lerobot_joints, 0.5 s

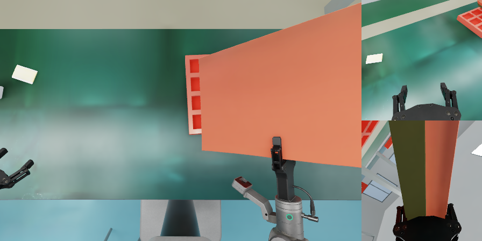R joints -59 11 3 -124 -122 25 -22, 303 -247 249, 99 7 11, -13 73 68, 60. L joints 46 18 -60 -119 -13 28 -69, 251 436 198, 74 -30 -60, -38 -93 0, 72. Camera 293 -3 735, 11 0 -99, 1 -100 0
{"right_j1.pos": -59.1, "right_j2.pos": 11.4, "right_j3.pos": 2.6, "right_j4.pos": -124.2, "right_j5.pos": -122.2, "right_j6.pos": 24.6, "right_j7.pos": -22.4, "right_grip.pos": 83, "left_j1.pos": 45.5, "left_j2.pos": 18.2, "left_j3.pos": -59.7, "left_j4.pos": -119.2, "left_j5.pos": -13.2, "left_j6.pos": 27.9, "left_j7.pos": -69.0, "left_grip.pos": 100}

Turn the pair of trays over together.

{"right_j1.pos": -52.6, "right_j2.pos": 10.5, "right_j3.pos": -0.1, "right_j4.pos": -112.6, "right_j5.pos": -101.2, "right_j6.pos": 17.0, "right_j7.pos": -31.2, "right_grip.pos": 26, "left_j1.pos": 45.5, "left_j2.pos": 18.2, "left_j3.pos": -59.7, "left_j4.pos": -119.2, "left_j5.pos": -13.2, "left_j6.pos": 27.9, "left_j7.pos": -69.0, "left_grip.pos": 100}
